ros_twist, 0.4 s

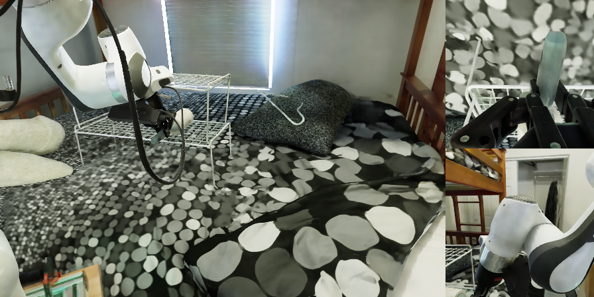R 364 500 251, 28 29 -92, -74 68 0, 22. Camera 213 -356 628, 33 82 -46, 91 -40 -5

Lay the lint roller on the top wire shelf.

twist: {linear: {x: -0.072, y: -0.081, z: 0.036}, angular: {x: 0.04, y: -0.03, z: -0.05}}
gripper: {position: 0.000}
